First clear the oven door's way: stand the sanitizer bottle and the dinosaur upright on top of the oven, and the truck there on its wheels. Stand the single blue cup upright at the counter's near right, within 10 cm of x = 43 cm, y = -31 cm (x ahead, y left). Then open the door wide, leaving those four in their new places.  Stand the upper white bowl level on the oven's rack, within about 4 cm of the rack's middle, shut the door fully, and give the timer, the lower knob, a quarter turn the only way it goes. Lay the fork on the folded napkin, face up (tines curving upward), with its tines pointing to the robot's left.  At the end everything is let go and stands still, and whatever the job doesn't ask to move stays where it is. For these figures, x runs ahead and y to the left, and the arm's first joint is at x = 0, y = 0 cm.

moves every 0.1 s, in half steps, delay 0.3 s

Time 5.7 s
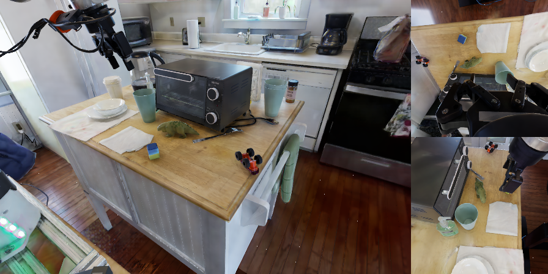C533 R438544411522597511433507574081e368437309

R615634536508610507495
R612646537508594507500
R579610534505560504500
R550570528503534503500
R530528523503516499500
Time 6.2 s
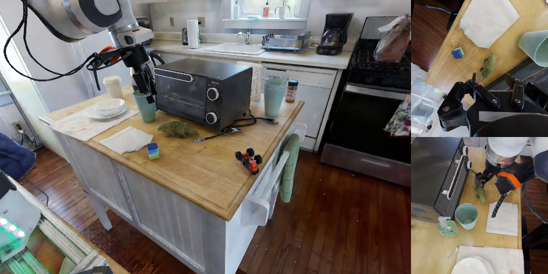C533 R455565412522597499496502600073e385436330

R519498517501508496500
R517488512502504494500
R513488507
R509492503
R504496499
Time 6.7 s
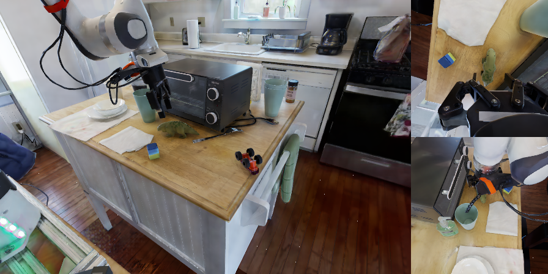C533 R462578415519598497517500599072e400441340

hold
hold
hold
hold
hold
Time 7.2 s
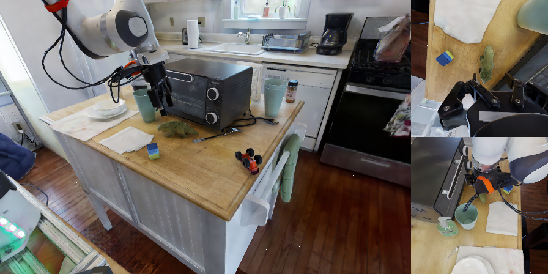C533 R463577416520598497517500598072e400441340

R510534497500502500500
R519568494500506500500
R523594495
R522612499
R519604507
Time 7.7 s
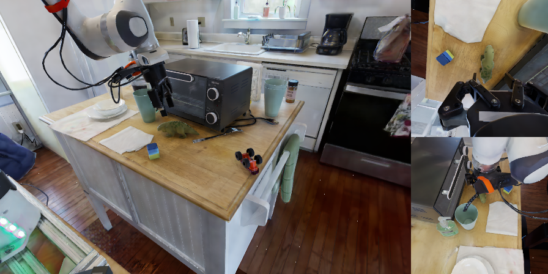C533 R464577415521598496518500598072e401441340

R517588512
R511558517
R509532518
R505514517502500501460
R504506514502500501460
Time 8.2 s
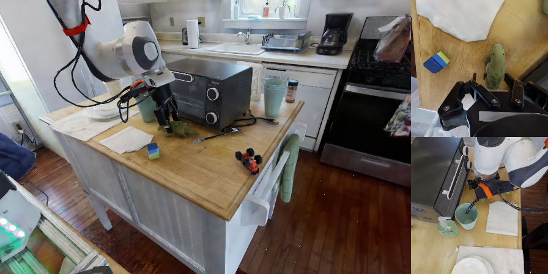C533 R467594412521598495520501598072e411447346

R502506511502500501460
R502508507502500501460
R501508504502502501460
R499506504502500501460
R499502502502500501460
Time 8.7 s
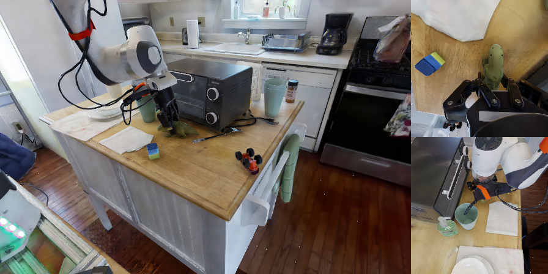C533 R467595414521598495520501598046e413448348

R499502502502500501460
R499502502
R499502502
R499502502
R499502502
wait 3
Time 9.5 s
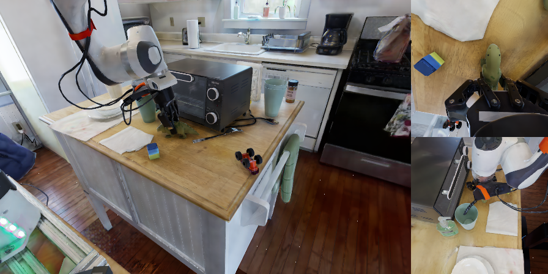C533 R468595414521598496520500598041e413448348

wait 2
R496472499
R492442497
R483394494499506502490
R470350488497508501490
R460318482496512501490
R451304476496514501490
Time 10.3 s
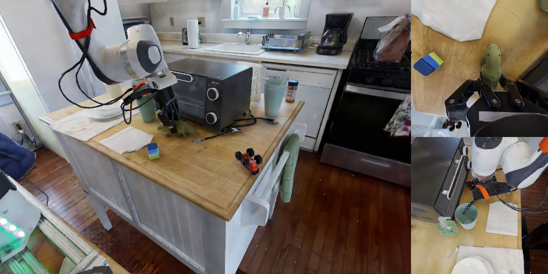C533 R468592415520598497522499598041e409446346

R450304480496518501490
R454310486497520501490
R473322512497522503490
R489330537499524504490
R518364576498526506490
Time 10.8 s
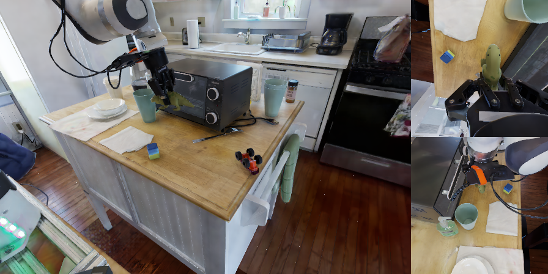C533 R464560416521598494533498594041e395439336

R539394605497528508490
R558438631499528510490
R576470647497528509490
R590498654495526509490
R598510657495526507490
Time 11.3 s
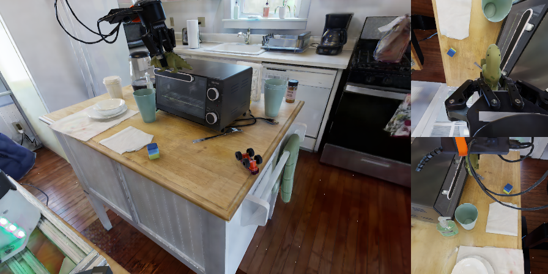C533 R469533427522597492548496588041e393439337

R600520656495524507490
R599524653495522507490
R580534628496516505490
R566536608497510501490
R543520572
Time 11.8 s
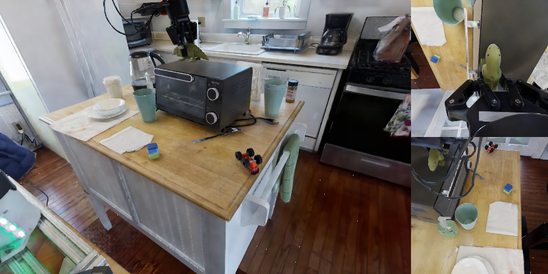C533 R486536452517598488561499579041e412453356

R518512540
R504502518
R497500509
R494500504
R493500502
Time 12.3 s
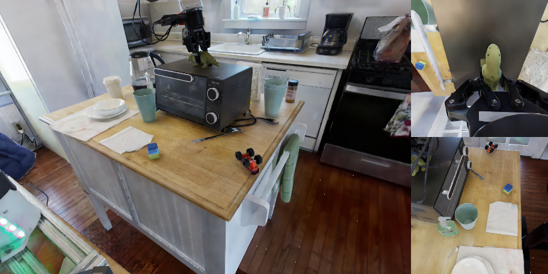C533 R494544464517598487564499577042e421469370

R491500501
R491500501
R491500501
R491500501
R491500501
R492500499
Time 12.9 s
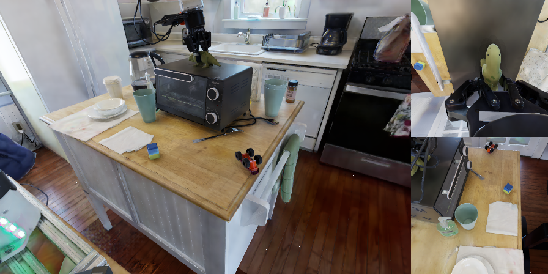C533 R495544465517598488564498576042e421471371

R494500500
R496500499
hold
hold
hold
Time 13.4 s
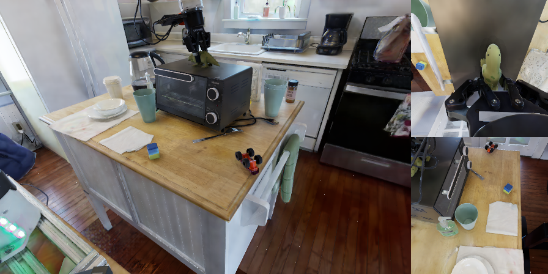C533 R494544465517598486564500576042e421472372

R498500499501500503525
R498498499501500503525
R498500499501500503525
R500498500502500501518
R503442499502500501510
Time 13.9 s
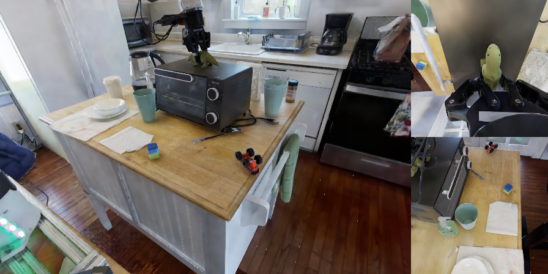C533 R494544465516598486565500576048e421472372

R506386496
R535362466511514506500
R561364441521530514500
R570416402529544519505
R557460410526538517505
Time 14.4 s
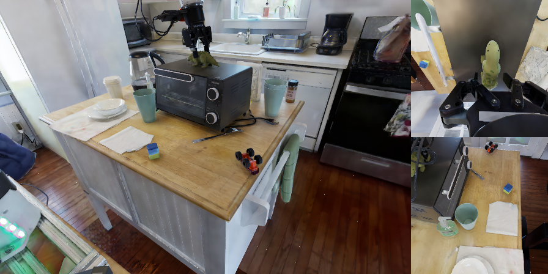C533 R495534464516598486567500575067e422471370

R544498386527548520500
R516532370533560522500
R496552348539574527500
R481566326544584530505
R461580304547590536505
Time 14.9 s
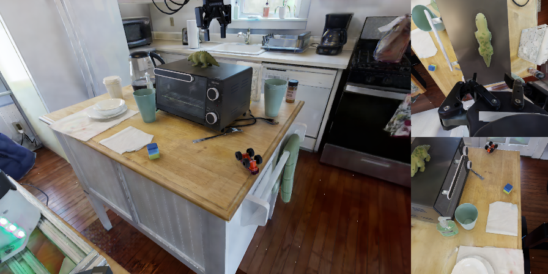C533 R509525448502600502584498554072e425464358

R436614291547592540506
R415652288547592542500
R405680289547594536500
R403690286548594527500
R403686292542594515505
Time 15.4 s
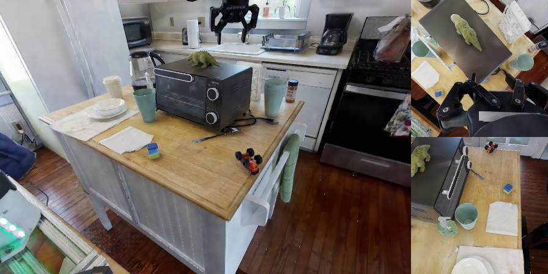C533 R519526425496590543600503504079e419449338

R412638340521568505505
R436594361517564495500
R458542403512548491500
R474540400508554484500
R477534409501544485500
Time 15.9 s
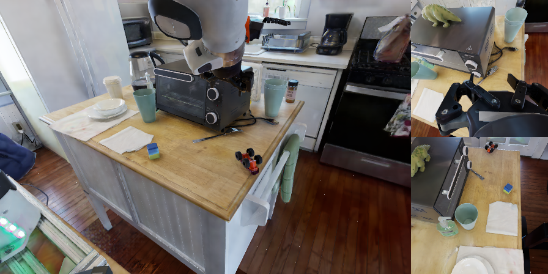C533 R512555395515574566588521457084e409441328

R479548402499548485500
R478546412496542488500
R483556403493544483505
R485554410488536485505
R490568401485538482500
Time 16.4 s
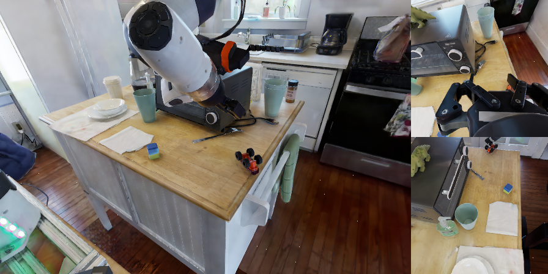C533 R512562382539567563574518435084e407440327

R491566410484534486500
R506594405484534486500
R520618401486534486500
R513598426488524492500
R502574452490512499500
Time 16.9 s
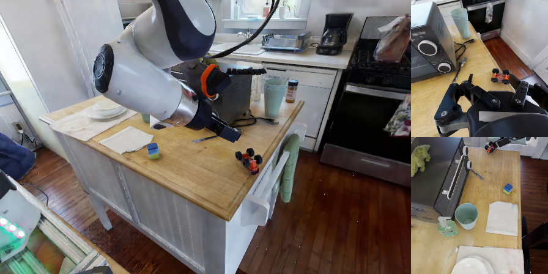C533 R513571368562562548556508417089e410441327

R492540480492504504500
R491512497
R488502498
R484504497
R483504494
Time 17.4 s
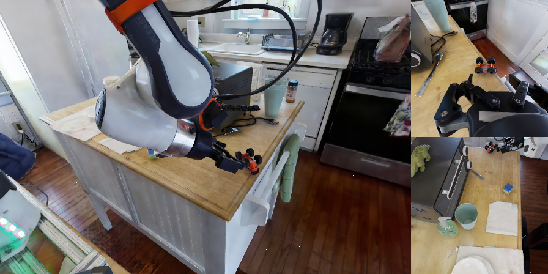C533 R517584358571560537545501411089e419446327

R486504493
R489500494
R491498495
R492496497
R494496498
